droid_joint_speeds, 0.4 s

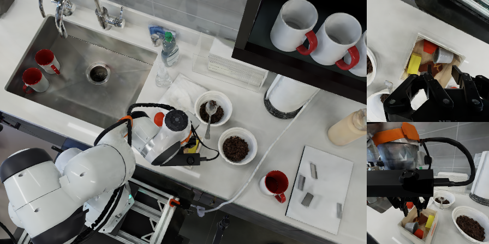R joints -15 -26 -24 -172 -19 147 -47, 247 -166 115, -2 1 -100, -42 91 1, 42. Camera -8 -307 1401, 27 12 -96, 41 -91 0

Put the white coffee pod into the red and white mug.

[0.05, -0.01, -0.06, 0.00, -0.07, 0.00, 0.04, 0.50]
